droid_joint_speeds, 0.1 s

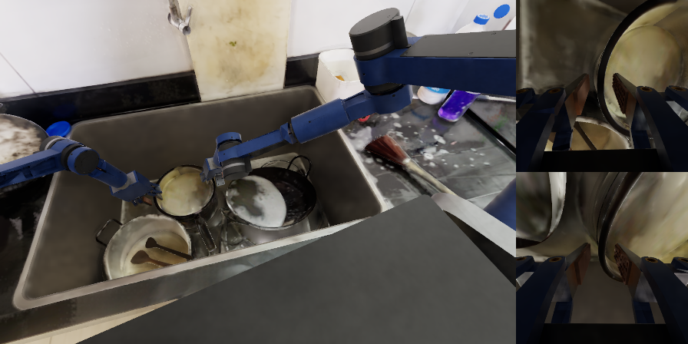R joints -23 89 -56 -126 -45 83, 551 -54 -224, 36 18 -92, -4 98 17, 32. L joints 20 73 -51 91 -46 130, 545 158 -222, 19 -17 -97, 6 -98 18, 32. Torso joints 33. Base. Head -21 55. Camera 17 -23 526, 54 -21 -81, -38 -92 -1

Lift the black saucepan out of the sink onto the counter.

[0.00, 0.00, 0.01, 0.00, 0.03, -0.02, 0.56, 0.00, 0.00, 0.03, -0.01, 0.00, 0.00, 0.55, 0.000, 0.000, 0.000, 0.00, 0.00, 0.00]
